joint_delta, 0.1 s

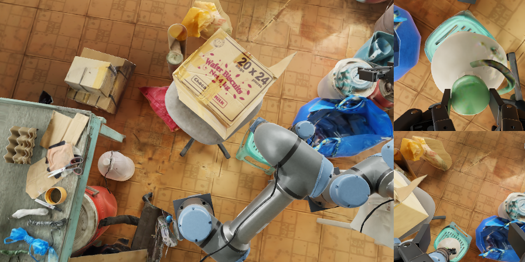R joints -73 -53 -111 -77 82 15, 371 -346 1246, 49 0 -87, -1 -100 0, 87. L joints -140 -145 -108 -15 89 118, 263 -242 592, 1 -3 -100, -19 98 -3, 46. Camera 148 244 2105, 16 -3 -99, -20 -98 0

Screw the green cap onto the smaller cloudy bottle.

L500496502502500500461
